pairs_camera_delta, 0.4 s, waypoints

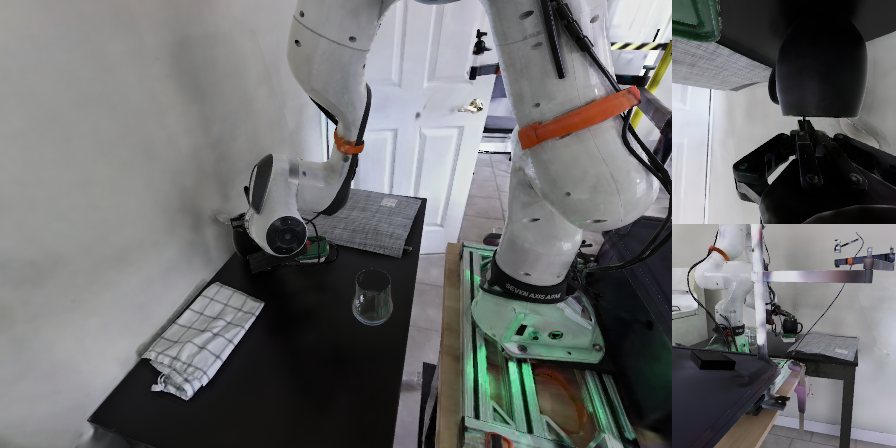R -217 -28 847, -39 -14 91, -90 28 -34, 7. Camera 572, -3 -83 -56

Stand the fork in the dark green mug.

position x=+2 y=+0 z=+1 rotation rx=-0.5 ry=+0.2 rz=+0.1 grip=-7
